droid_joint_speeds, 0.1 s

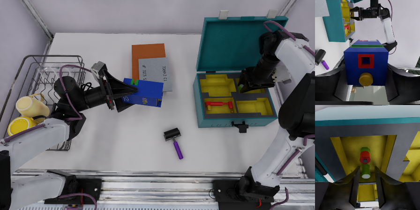R joints -9 119 99 -71 6 80, 385 -349 81, -3 -10 -99, -100 -2 4, 31. L joints -14 79 29 47 53 -88, 273 75 223, 39 -92 -4, 4 -3 100, 60. Camera -1 0 728, 43 0 -90, 1 -100 0

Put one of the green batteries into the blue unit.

[0.00, -0.02, -0.04, 0.02, 0.00, -0.01, 0.64, 0.00, 0.00, 0.00, 0.00, 0.00, 0.00, 0.54]
